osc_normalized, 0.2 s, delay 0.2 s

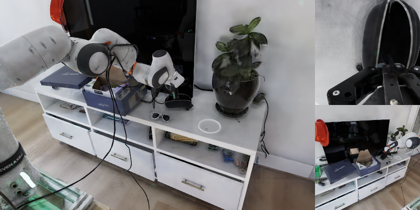R 823 -183 69, 38 -7 -92, 84 44 32, 0. Camera -140 -647 722, 71 45 -54, 49 -87 -7

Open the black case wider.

[0.006, -0.002, -0.014, -0.002, -0.005, 0.001, 0.08]
